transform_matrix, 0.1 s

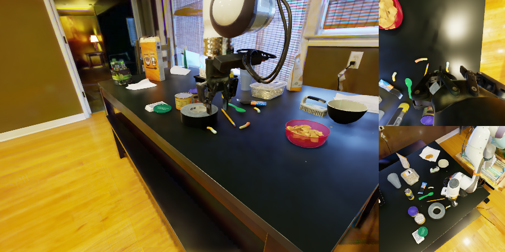R 562 99 98, 0 1 -100, 23 97 1, 60. Camera 170 513 330, 71 -53 -45, -62 -78 -7
matrix: -0.973 0.231 -0.003 0.562 0.231 0.973 0.014 0.099 0.006 0.013 -1.000 0.098; gripper: 0.060

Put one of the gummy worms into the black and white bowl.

matrix: -0.966 0.257 -0.004 0.598 0.257 0.966 -0.004 0.093 0.003 -0.004 -1.000 0.077
